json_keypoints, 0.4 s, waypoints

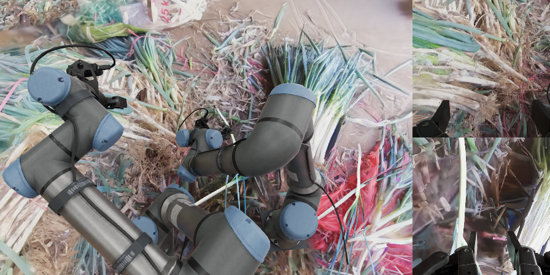R 460 -110 198, 33 -72 -61, 27 -54 79, 35. L 377 334 608, 47 1 -88, 1 -100 -1, 87. Camera -100 44 1232, 47 -3 -88, -9 -100 -1
{"right": {"points": [420.5, -22.8, 270.4, 452.3, -94.7, 175.6, 467.4, -124.6, 219.5]}, "left": {"points": [320.1, 332.4, 713.7, 377.2, 279.8, 607.6, 376.0, 387.3, 608.2]}}

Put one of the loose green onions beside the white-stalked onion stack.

{"right": {"points": [422.1, -8.3, 174.2, 456.1, -100.0, 99.5, 473.1, -117.3, 148.5]}}
